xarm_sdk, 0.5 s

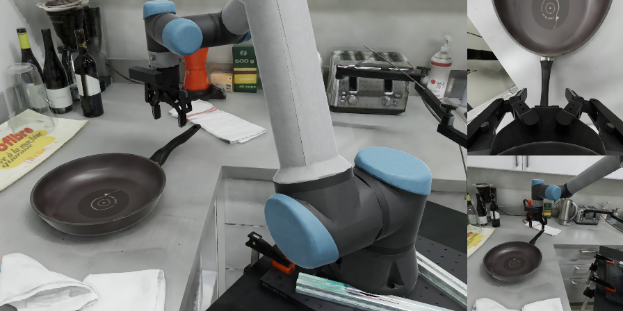R 620 -116 145, -1 -1 -100, 100 2 -1, 85. Camera -146 604 613, 53 -69 -49, -79 -61 0
arm.set_servo_cartesian([619.7, -115.6, 144.8, -179.5, 0.4, 91.4])
arm.set_gripper_position(846)

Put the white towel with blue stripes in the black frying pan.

arm.set_servo_cartesian([614.4, -78.9, 145.3, -179.6, 0.5, 87.9])
arm.set_gripper_position(847)
